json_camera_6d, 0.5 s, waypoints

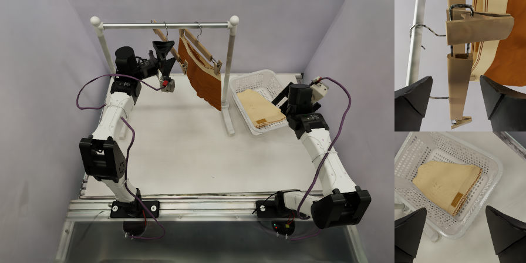R 367 -104 869, 37 -42 83, 77 63 -3, 86. L -91 -293 808, 89 -40 24, 0 52 86, 66. Camera 971, -1 -50 -87
{"right": {"position": [0.367, -0.104, 0.869], "rotation": [0.511, -0.651, -0.561, 0.773, 0.633, -0.030], "gripper": 0.086}, "left": {"position": [-0.091, -0.293, 0.808], "rotation": [0.465, 0.757, -0.459, 0.001, 0.518, 0.856], "gripper": 0.066}}

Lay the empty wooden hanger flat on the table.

{"right": {"position": [0.367, -0.104, 0.869], "rotation": [0.511, -0.651, -0.561, 0.773, 0.633, -0.030], "gripper": 0.086}, "left": {"position": [-0.087, -0.300, 0.813], "rotation": [0.491, 0.745, -0.452, 0.004, 0.517, 0.856], "gripper": 0.000}}
